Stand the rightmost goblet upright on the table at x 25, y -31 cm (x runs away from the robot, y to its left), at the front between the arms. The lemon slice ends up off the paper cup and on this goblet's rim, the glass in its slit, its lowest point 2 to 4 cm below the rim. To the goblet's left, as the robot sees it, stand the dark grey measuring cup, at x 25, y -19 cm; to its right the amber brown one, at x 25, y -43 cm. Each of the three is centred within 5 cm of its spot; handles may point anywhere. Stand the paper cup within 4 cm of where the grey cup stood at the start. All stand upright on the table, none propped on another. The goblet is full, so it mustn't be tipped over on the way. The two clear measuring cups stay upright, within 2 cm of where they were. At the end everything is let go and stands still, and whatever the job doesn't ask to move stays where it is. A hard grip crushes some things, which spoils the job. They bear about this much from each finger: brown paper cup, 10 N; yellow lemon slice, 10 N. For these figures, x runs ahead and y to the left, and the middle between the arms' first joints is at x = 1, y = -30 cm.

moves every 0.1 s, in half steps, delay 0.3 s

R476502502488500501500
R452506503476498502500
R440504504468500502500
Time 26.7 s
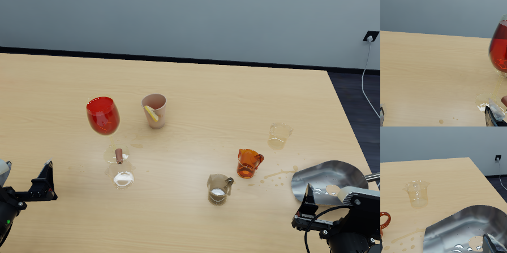C548 R568619318515513598599504485088 L411616331502512599600495499088

R440504504466504504500
R458502503476506504500
R456502503474506504500
R442504504468504504500
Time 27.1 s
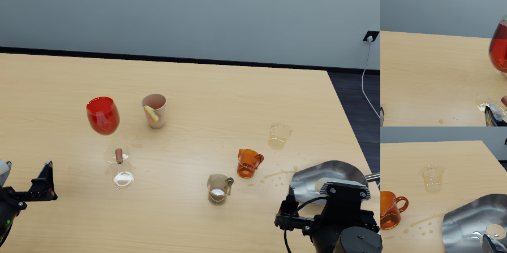C548 R557621319510529595599502489088 L411617331502512599600495499088

R450502503474502504500
R454506503474504504500
R444506504468504502500
R450504503474502504500
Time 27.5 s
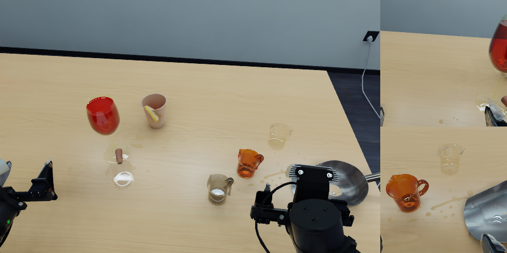C548 R546622319509547588599501489088 L411617331502512599600495499088

R450508499472502504500
R438508500466500502500
R446506499472498504500
R454508497474500504500
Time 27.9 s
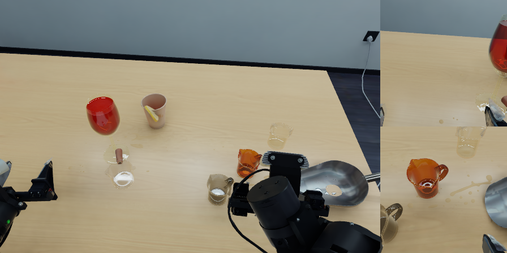C548 R536623320509562578599500489088 L411617331502512599600495499088

R456508499476500502500
R454506499476498502500
R466506498480498501500
R482504497488500499500
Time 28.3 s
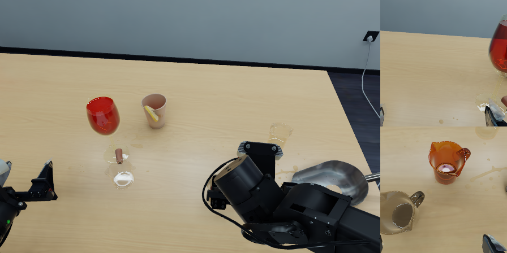C548 R526624321507575566599500490088 L411617331502512599600495499088

R486502497490500499500
R484500497490500499500
R482502497490500501500
R486502497490500501500
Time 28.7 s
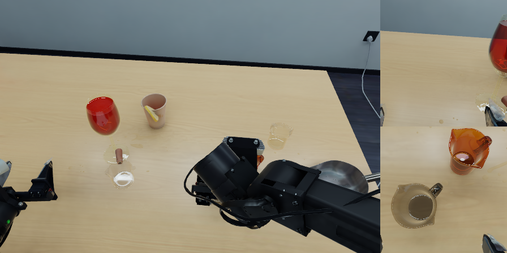C548 R520625321506582558600499491088 L411617331502512599600495499088

R486502499490500501500
R486500499490498499500
R486502499490500499500
R494502496494500498500
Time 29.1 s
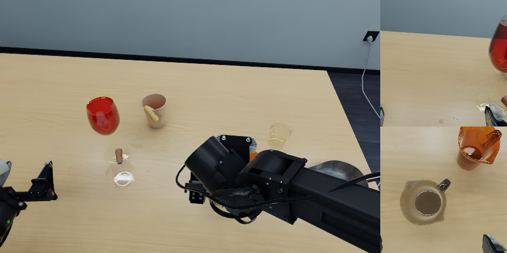C548 R516625321505585553600500491088 L411617331502512599600495499088

R498502496
hold
hold
hold
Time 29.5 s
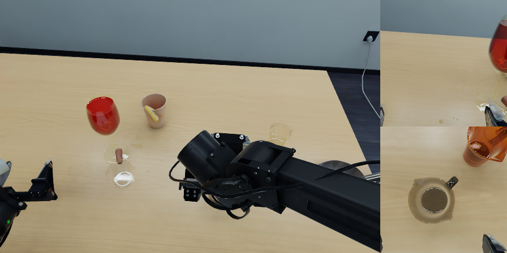C548 R514626321505587549600499491088 L411617331502512599600495499088

R499512508498510500500
R495524522500518500500
R496538534500526500500
R499538540504526500500
R500528534504520500500
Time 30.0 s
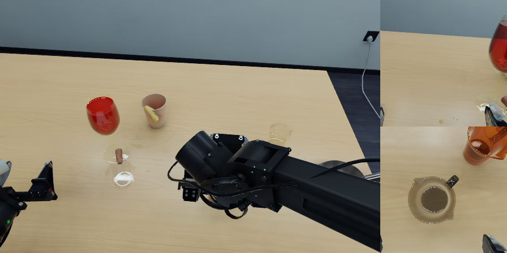C548 R514627322507588548599499489088 L411617331502512599600495499088

R502522528504510500500
R504520524504506500500
R505522520
R507518516
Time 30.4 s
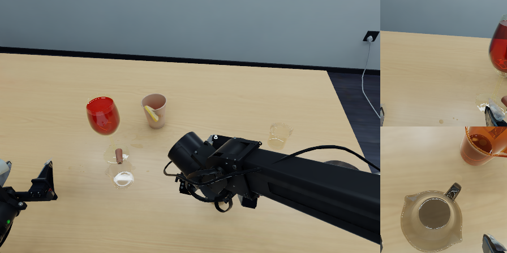C548 R513635327513588546597498476088 L411617331502512599600495499088

R505514514
R505514512
R505514510
R505514510
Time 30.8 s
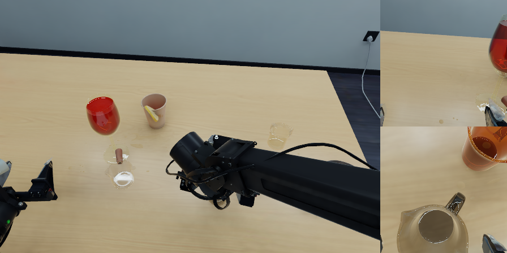C548 R514638330514588546596499473088 L411617331502512599600495499088

R505514510
R503512508
R502506504
hold
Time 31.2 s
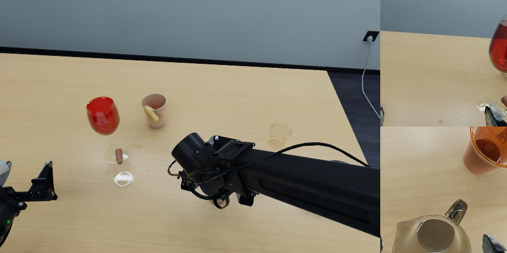C548 R514641332514587547596499473088 L411617331502512599600495499088

R502500502500498500460
R502500502502498500460
R502500500502500500460
R500498500500500500477
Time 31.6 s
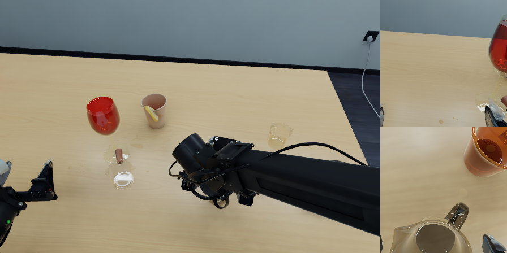C548 R514642332514587547596499473082 L411617331502512599600495499088

R500500500500500500477
R500500500500500500477
hold
hold
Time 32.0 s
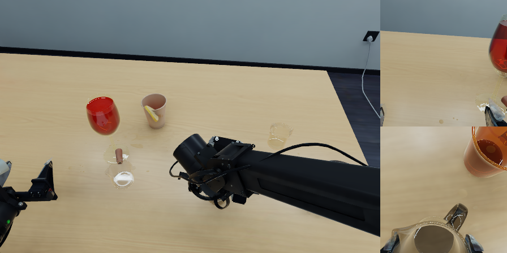C548 R514642333514587547597499474058 L411617331502512599600495499088

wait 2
R500480500
R498460500
R468458496502488500490
R439470492502478500490
R443484490500478498490
R441494490498478498490
R435498490500474498490
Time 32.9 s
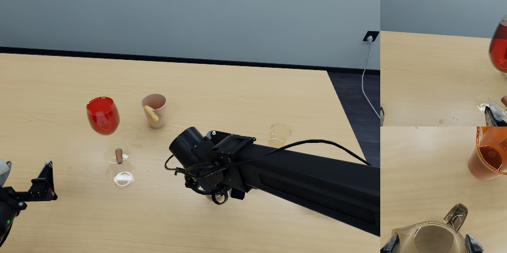C548 R511636332511587548598500478058 L411617331502512599600495499088

R429500488500472500490
R427498491500472502490
R423496493502472502490
R425496493502474502490
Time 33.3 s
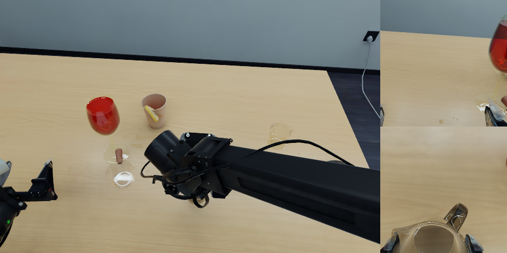C548 R499635330505587548600498494058 L411617331502512599600495499088

R423498491502474500490
R421498491500472500490
R427498491500472502490
R427498491500472502490
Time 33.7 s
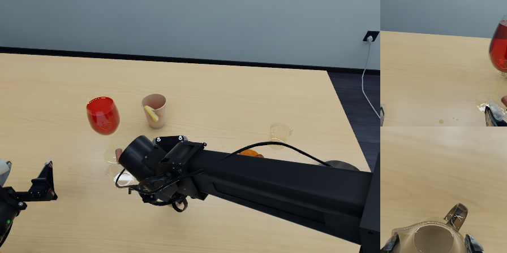C548 R485636328496587548599499511058 L411617331502512599600495499088

R427496491502474502490
R431496490502474502490
R454498495500482502490
R466506498500488502490
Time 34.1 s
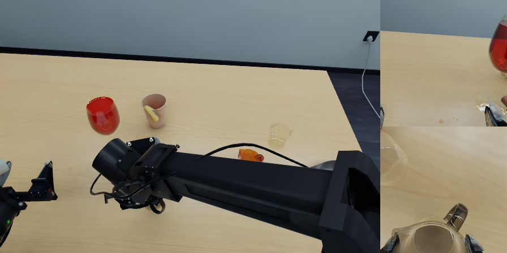C548 R472636326488588547596499527058 L411617331502512599600495499088

R470512498500490502490
R468514496502490502490
R470510498502490502490
R480502501502494504490
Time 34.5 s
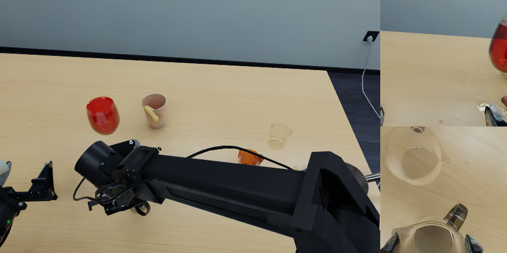C548 R464637324483588545593499538058 L411617331502512599600495499088

R488502503
R492506505
R494514502
R496516502
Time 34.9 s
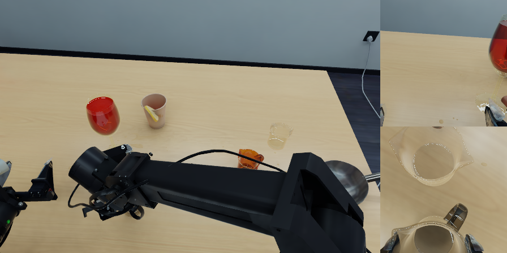C548 R460640323481588544591498542058 L411617331502512599600495499088

R496516502
R496508502
R494502504
R498502502
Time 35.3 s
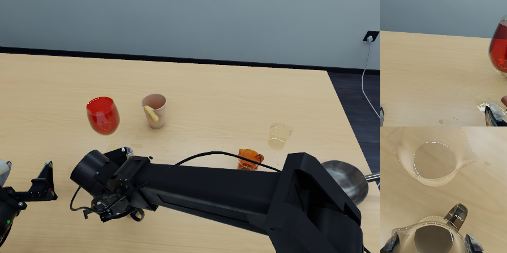C548 R460642323481588544591499542058 L411617331502512599600495499088

R498502502500500500531
R498504500500500500531
R498502502500500500524
R498500502500500500506
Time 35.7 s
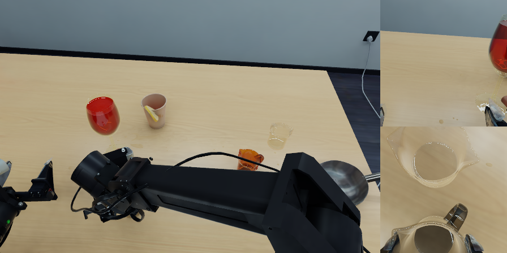C548 R460642324480587545591499542061 L411617331502512599600495499088

hold
hold
hold
hold
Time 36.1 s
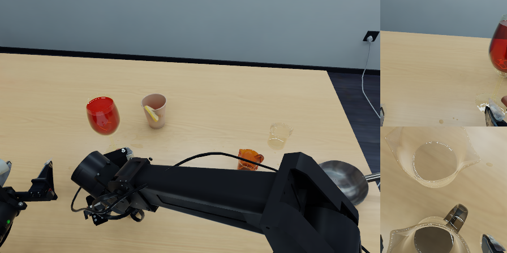C548 R460643324481587544591499542087 L411617331502512599600495499088

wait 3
R505482490
R509466481
R528438474500506502500
R547422475500512502500
R568446496502520500500
R579478513502526498500
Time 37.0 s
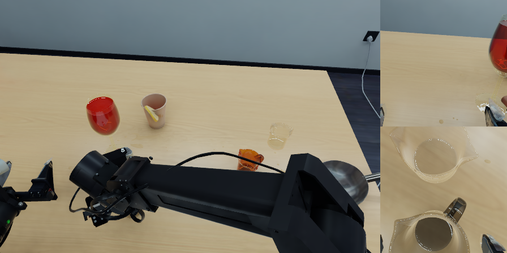C548 R461639322481588544590499543087 L411617331502512599600495499088

R582494523500528496500
R580492529502530498500
R578490529502530500500
R576492527502530500500
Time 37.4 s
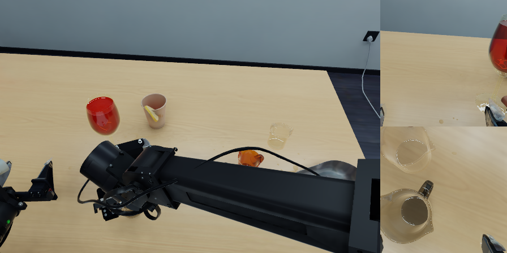C548 R472631321485588546595499532087 L411617331502512599600495499088

R578492527502528500500
R578494527502528500500
R578494525502528498500
R578494525502528498500
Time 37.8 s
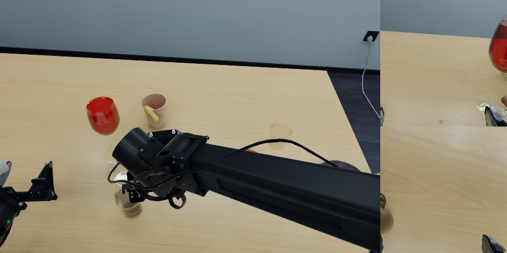C548 R486629327493588548599499515087 L411617331502512599600495499088

R580494525502530498500
R578494525502528498500
R578494525502528498500
R578494525500528498500
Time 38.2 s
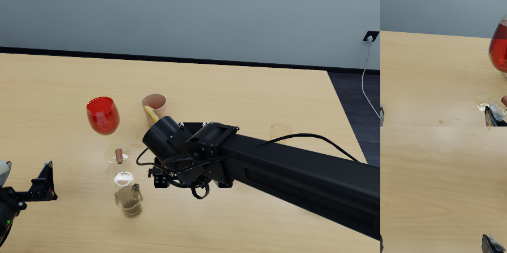C548 R500628332502588548600499498087 L411617331502512599600495499088

R578494523500528498500
R572494521502526498500
R563494518502522498500
R553496515502520498500
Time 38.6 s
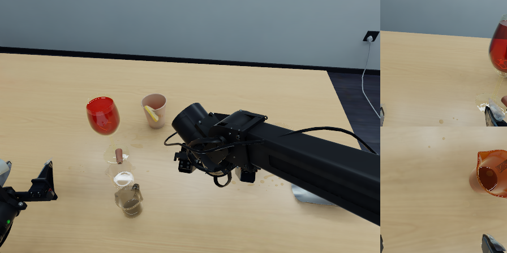C548 R514627337510588547598499480087 L411617331502512599600495499088

R545496509500516498500
R535496508500512498500
R528496506502510498500
R522496507502508500500
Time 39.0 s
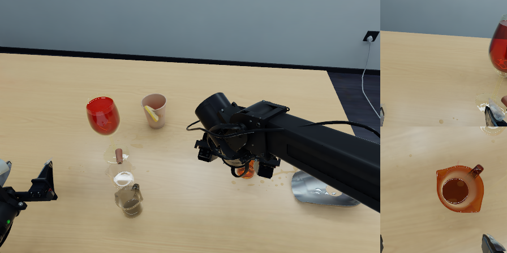C548 R524626341516587546595499467087 L411617331502512599600495499088

R520496505502508500500
R520496505502508500500
R518496505502508498500
R518496505502508498500
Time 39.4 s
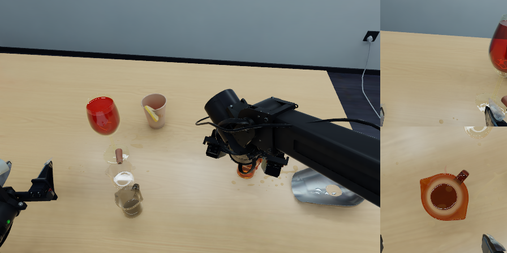C548 R529626342519588544593499463087 L411617331502512599600495499088

R514496503502506498500
R510498501
R508498499
R506498500
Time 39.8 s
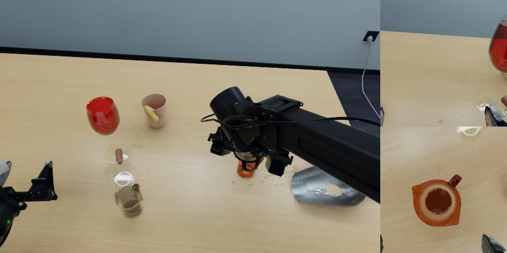C548 R531626343520587544591499459087 L411617331502512599600495499088

R506498500
R506498500
R506498500
R504498500
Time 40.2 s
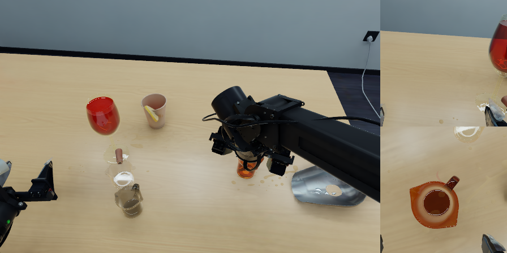C548 R532626343521587544591499459087 L411617331502512599600495499088

hold
hold
hold
R503520512
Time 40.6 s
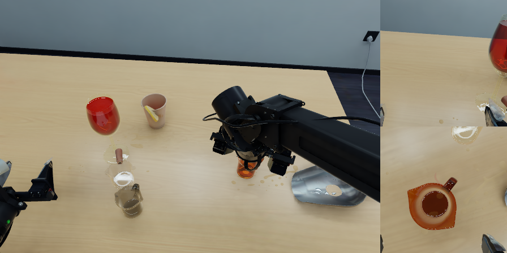C548 R532626343522587544591499458087 L411617331502512599600495499088

R506540524
R506552530
R504548528
R500538524
R497530520
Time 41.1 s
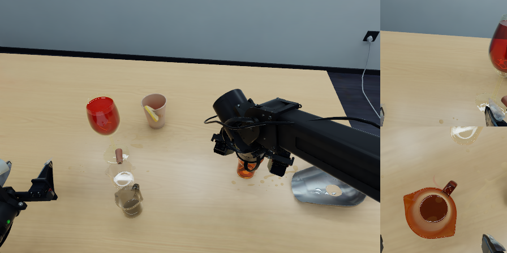C548 R534630345523587544590498457087 L411617331502512599600495499088

R497526516
R497522512
R497520508
R497518508
